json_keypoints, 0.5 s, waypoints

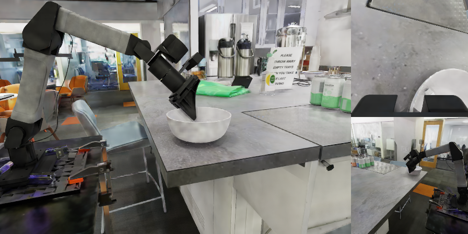R 498 -106 39, 68 -19 -71, 0 -96 26, 5. Camera 264 -696 215, 28 92 -27, 95 -30 -4
{"arm": {"points": [416.9, -83.4, 124.3, 498.1, -94.3, 35.7, 498.1, -118.4, 42.3]}}

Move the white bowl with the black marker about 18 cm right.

{"arm": {"points": [420.5, -84.4, 121.3, 502.8, -95.2, 34.0, 503.1, -114.5, 39.0]}}
